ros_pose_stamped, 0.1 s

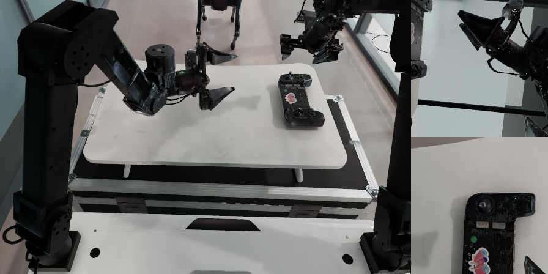R 521 -236 141, 45 11 -89, 1 -99 -12, 86. L 395 -33 182, 35 -93 -3, 10 0 100, 88. Camera -198 33 619, 66 -1 -75, 1 -100 1
right_pose: {position: {x: 0.5206, y: -0.2364, z: 0.1411}, orientation: {x: -0.971, y: 0.012, z: -0.229, w: 0.061}}
right_gripper: {position: 0.0861}
left_pose: {position: {x: 0.3947, y: -0.0326, z: 0.1819}, orientation: {x: 0.701, y: 0.161, z: 0.094, w: 0.688}}
left_gripper: {position: 0.0878}

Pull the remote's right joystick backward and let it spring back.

finished: true
